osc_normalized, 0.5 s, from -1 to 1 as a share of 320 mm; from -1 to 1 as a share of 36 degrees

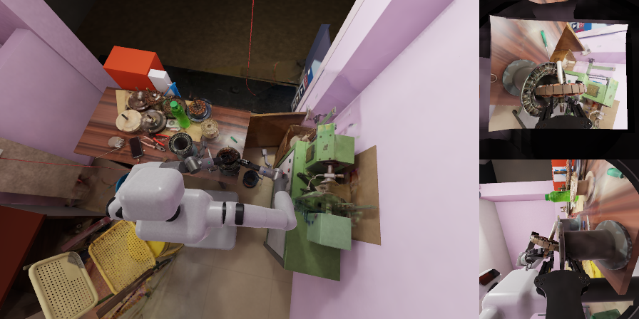R 322 -237 163, 31 95 2, 1 2 -100, 34. L 318 -168 212, 40 -62 -68, 37 -57 73, 38. Camera -7 -251 1241, 30 1 -95, 5 -100 1

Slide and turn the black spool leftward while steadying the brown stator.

[-0.002, -0.002, -0.003, -0.008, 0.008, -0.010, -0.09, 0.001, 0.002, 0.001, -0.009, -0.004, -0.003, -0.18]
